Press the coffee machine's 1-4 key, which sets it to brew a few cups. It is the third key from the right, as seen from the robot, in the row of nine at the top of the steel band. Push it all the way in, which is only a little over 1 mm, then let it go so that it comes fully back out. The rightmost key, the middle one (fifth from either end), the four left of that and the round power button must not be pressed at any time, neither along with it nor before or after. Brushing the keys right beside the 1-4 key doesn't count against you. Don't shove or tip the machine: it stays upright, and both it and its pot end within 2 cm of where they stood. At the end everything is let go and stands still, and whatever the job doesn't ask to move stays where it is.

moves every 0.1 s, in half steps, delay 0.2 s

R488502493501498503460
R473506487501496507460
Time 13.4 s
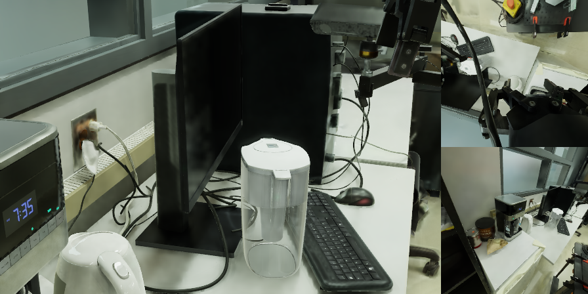C520 R546537406486597518490517402087e670479357

R444512473499492513460
R420518458499488518460
R397524443497486521460
R381528434495486525460
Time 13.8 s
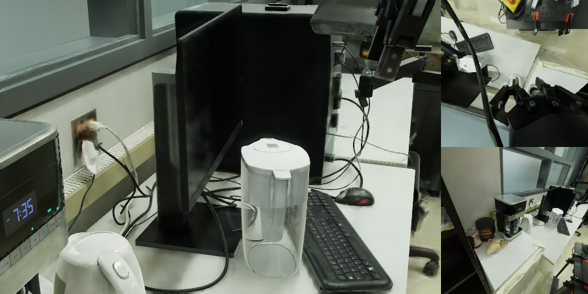C520 R541537404481596519493517402043e669478358

R371532431493488528474
R368532429492490530490
R369534432491492529500
R370534433489494528500
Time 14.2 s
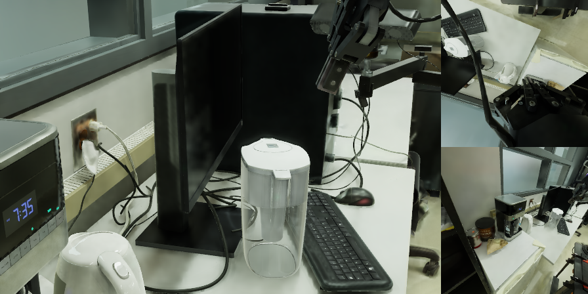C520 R523541396466593516499516401000e663475361

R370534433489496528500
R369534434487498527500
R368538436487498527500
R366538440487500527500
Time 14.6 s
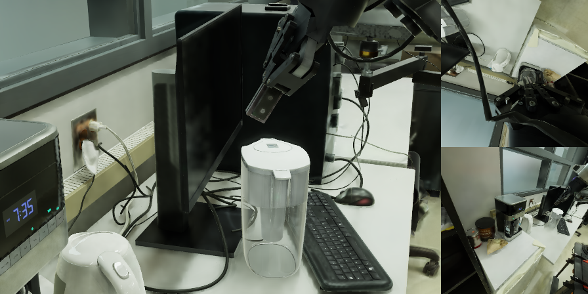C520 R504546387452587511501513401000e651470364

R372536447487502527500
R375534454486504524500
R390528464487504520500
R402524471489504517500
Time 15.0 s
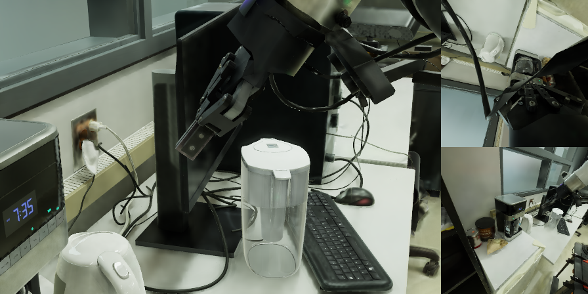C520 R487553379440580507501509400000e635467366

R422514480490504513500
R441506483491506511500
R459498487493504508500
R474490490494504506500
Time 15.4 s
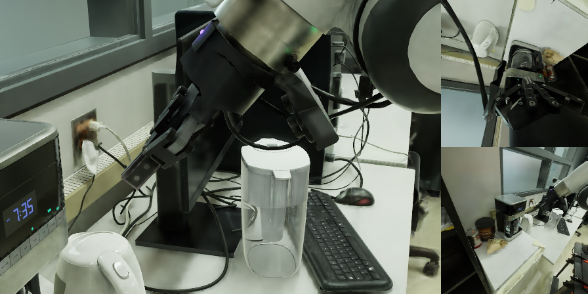C520 R476558376436576505500506400000e622467367

R483486493495504504500
R487484495495504504500
R490486494497502505500
R490486494
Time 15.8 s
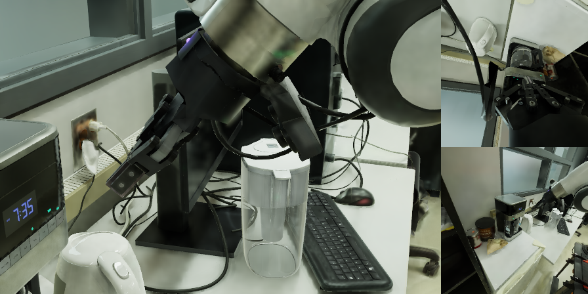C520 R475559375435576504499505400000e619467367

R491490495
R494494499
R497498501
hold
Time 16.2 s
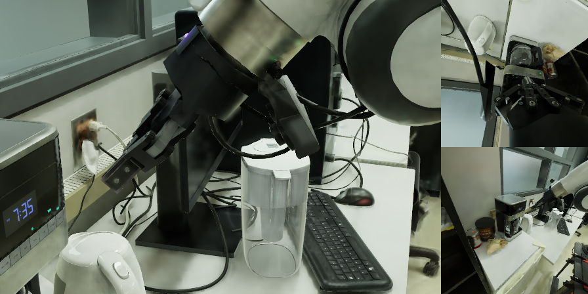C520 R473557374434575504499504400000e619467367

hold
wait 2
R495514502
R491524500
R483542497
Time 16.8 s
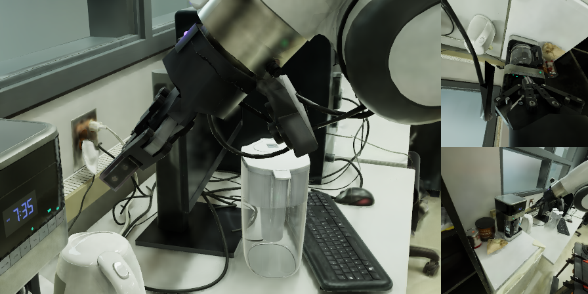C520 R473557375433574504498504400000e618467367

R477556496
R471564498
R465566501
R460558503504498497500
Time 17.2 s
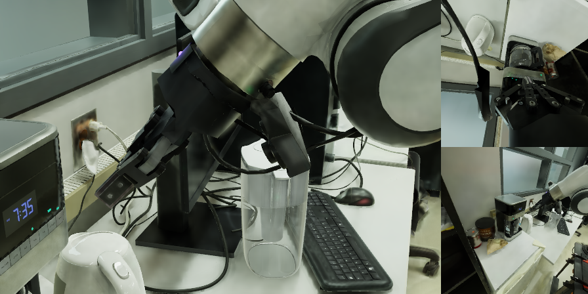C520 R471564374433574504498503400000e613468367

R456548505
R457532508
R458520509506496501500
R465508506505496503500
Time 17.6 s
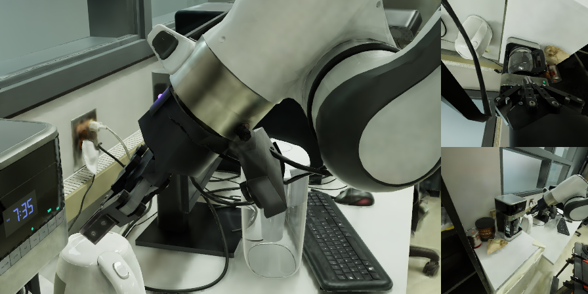C520 R466572375434575504497502400000e604470368

R469502503504496505500
R474500502504496505500
R477498504504496505500
R482498504506498506500
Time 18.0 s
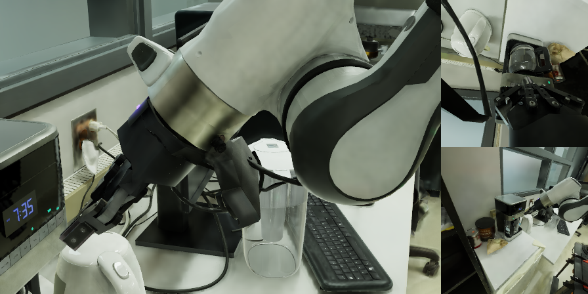C520 R461574376433574504498503400000e598472369

R482500504506498506500
R484500500504496505500
R486500497504496505500
R487500499503496504500
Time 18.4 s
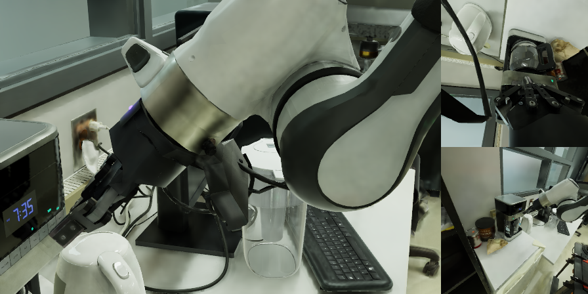C520 R459574377431572504497503400000e596473369

R489500503
R489500503
R489498503505496503500
R490498501505498503500
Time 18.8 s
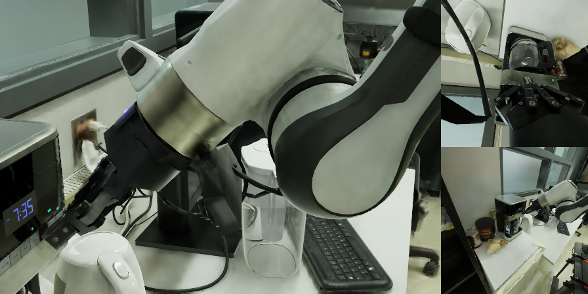C520 R457574377430571504497503400000e594474368

R490498501
R490498501
R490496501
R490496501
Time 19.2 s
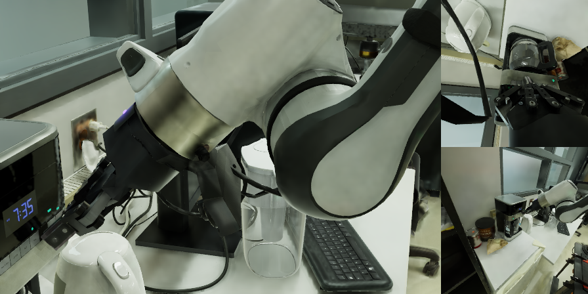C520 R457574377430571505497504400000e594474368

R490496501
R490496501
R490496501
R490496501
R490496501
R490496501
R490496501
R490496501
R503496499
R515494494
R541482488503496504500
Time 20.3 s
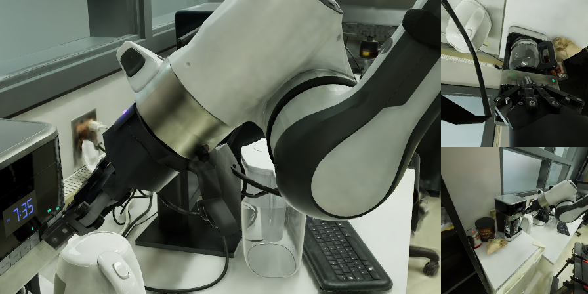C520 R457574377430571505497504400000e594474367

R568470480502494501500
R589448476
R606426474500494500500
R604418478
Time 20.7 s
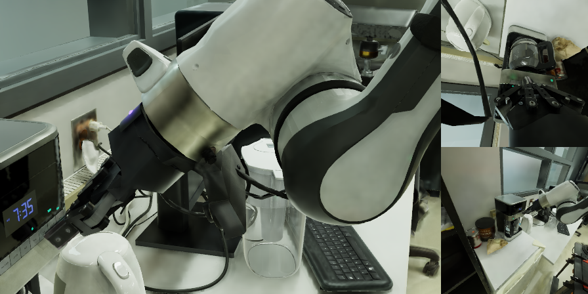C520 R460572375428569505498505400000e598472367

R598422484503494495500
R582438493506496494500
R566456496506498494500
R550478496505496496500
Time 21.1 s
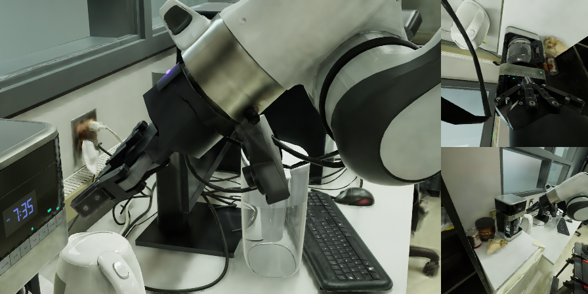C520 R468560372427568502500503400000e610469368

R540494497505496496500
R532504500505496496500
R530506500506496494500
R528504499505496496500
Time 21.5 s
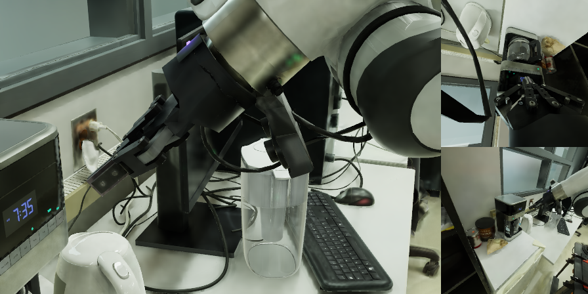C520 R471557372427568502500503400000e616467369

R527502501505496496500
R527500501505498496500
R522496501
R514494499
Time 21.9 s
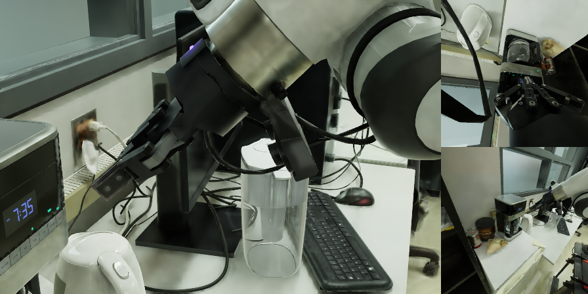C520 R473558372428569503501505400000e617467369

R506496501
hold
R496502503
R495504502
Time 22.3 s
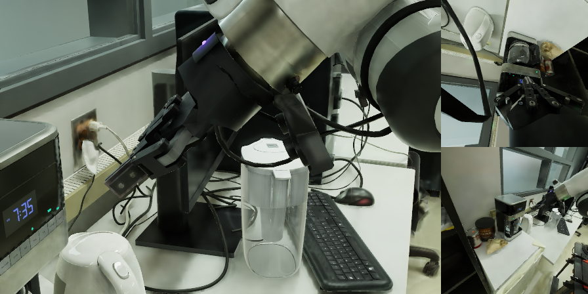C520 R475557372429570503502506400000e620467369

R494504499
R494504499
R495504497
R494504499
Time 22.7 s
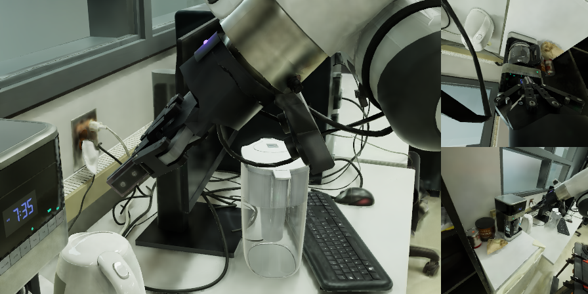C520 R475557372429570503501505400000e620467369

R494504499
R493504501
R493502501
R493500501
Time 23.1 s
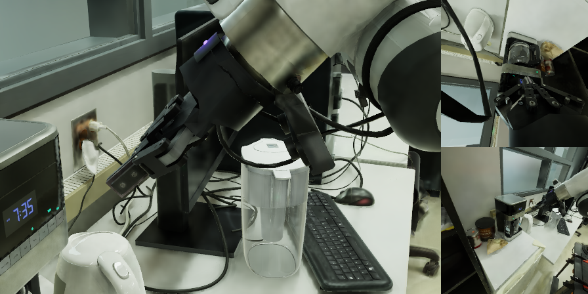C520 R475557372429570503501505400000e620467369

R493498501
R493496501
R493496501
R493496501
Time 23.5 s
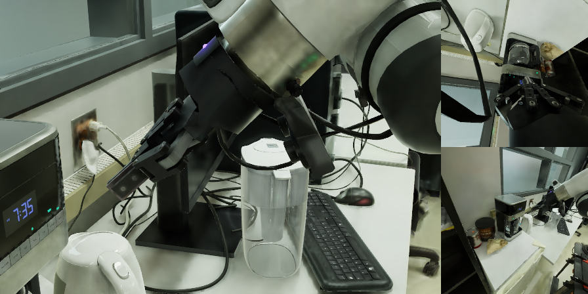C520 R475558372429570503501505400000e620467369

R496498500
R498498499499500502540
R501500498499500502540
R501500498499500502540
R503500499500500500540
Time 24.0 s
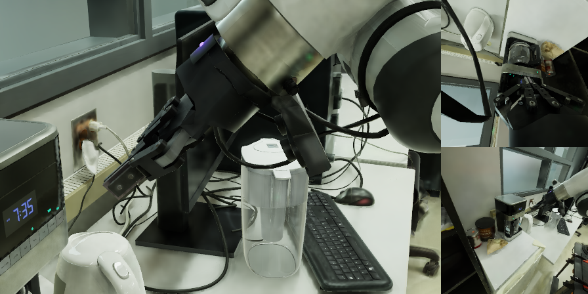C520 R475557372429570503501505400016e619467369

R503500499500500500540
R503500499500500500540
R503500499500500500531
R503500499500500500517
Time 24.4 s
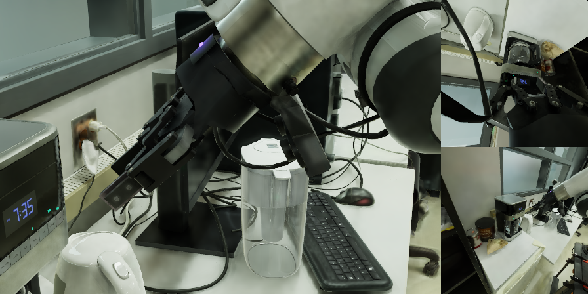C520 R475557372429570503501505400070e619467369

hold
hold
hold
R497512501498500499460
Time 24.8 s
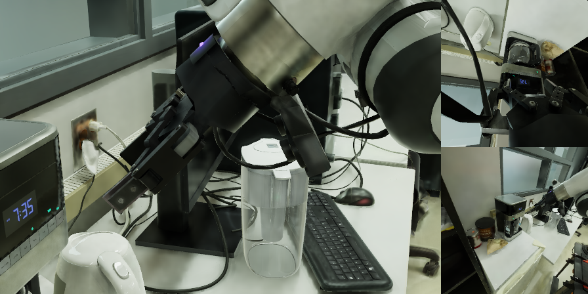C520 R475557372429570503501505400087e619467369

R492524502499500497460
R484542505500500496460
R474556506498502495460
R460562510498502495460
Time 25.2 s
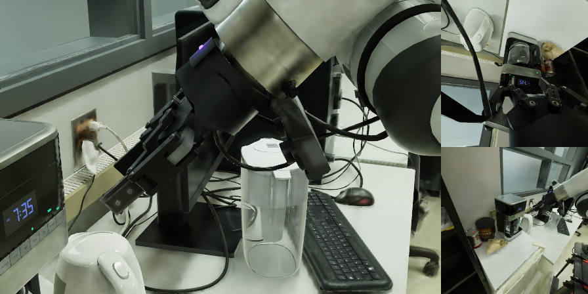C520 R475560372429571503501505400050e617467369

R450562511499502493460
R444554510501502494474
R441546511500502496490
R444530510
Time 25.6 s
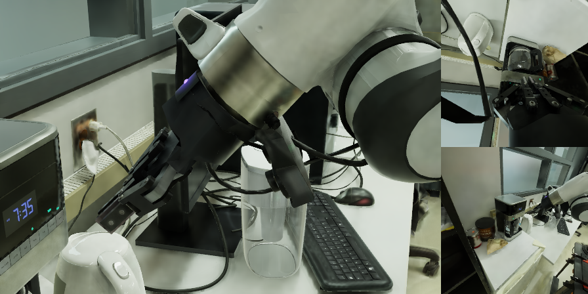C520 R471569373432573504500505400002e609469369

R449518510499502497500
R454508509500502500500
R460502510501500503500
R466500508500500504500
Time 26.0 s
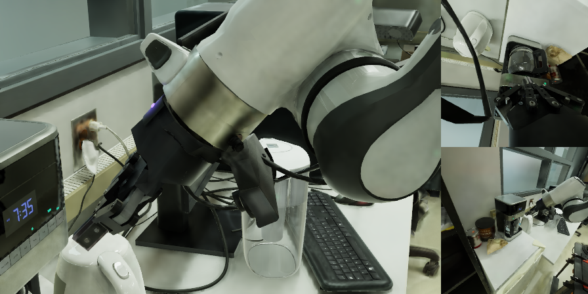C520 R464573374433574504499504400000e601471369

R470500509
R472500510502500505500
R473500508
R476500507502500505500
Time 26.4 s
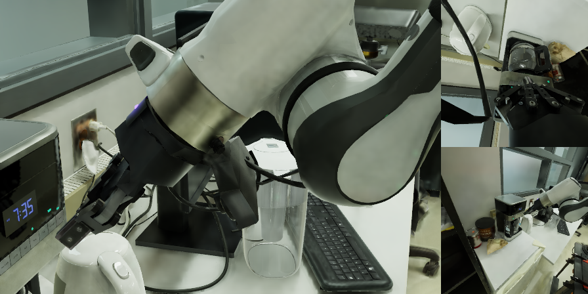C520 R460573375432573504499504400000e598472369

R477500504
R477500504502500505500
R478500502
R478500502502500505500
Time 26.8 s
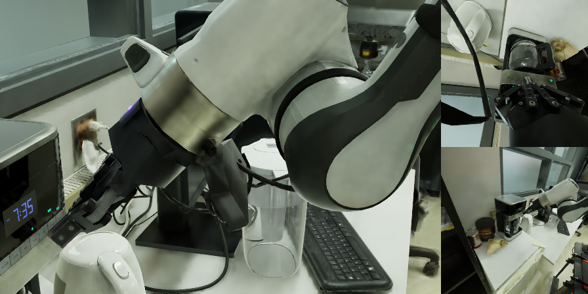C520 R458573376430571504499504400000e596473369

R478500502
R482500504
R485498503
R486498504
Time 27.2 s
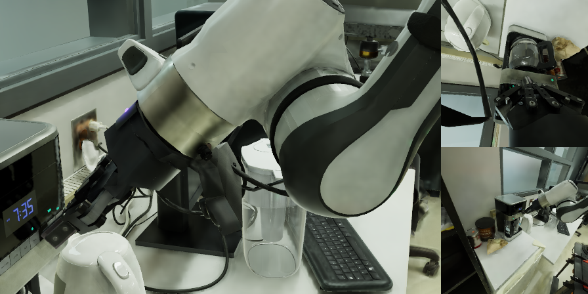C520 R457573376429570504499504400000e594474369

R486496504
R486496504
R486496504
R486496504
R486496504
R486496504
R486496504
R486496504
R487496502
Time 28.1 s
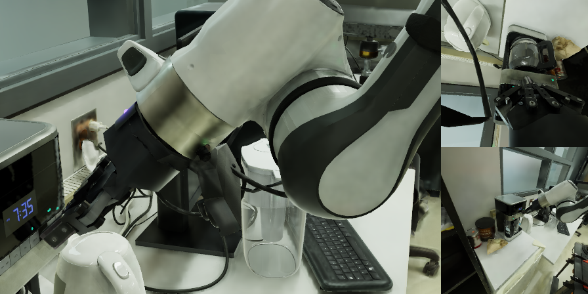C520 R457574376429570504498504400000e594474369

R487496502
R498496499
R511494497
R538482489503496502500
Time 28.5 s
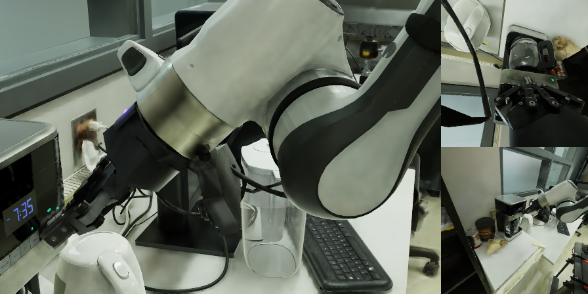C520 R457574376429570504498504400000e594474368

R564470483503494502500
R586448477502494501500
R606428474
R605420476
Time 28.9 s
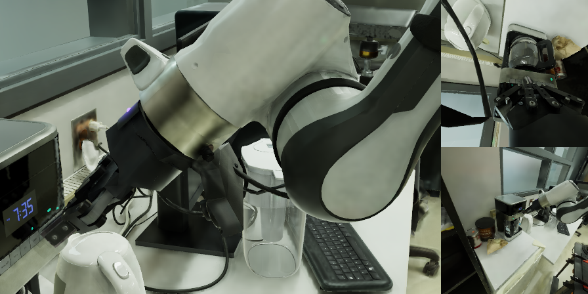C520 R459571375428569504499505400000e598472367

R601424483500496496500
R586440493503498495500
R571460496504498493500
R555484496504498493500
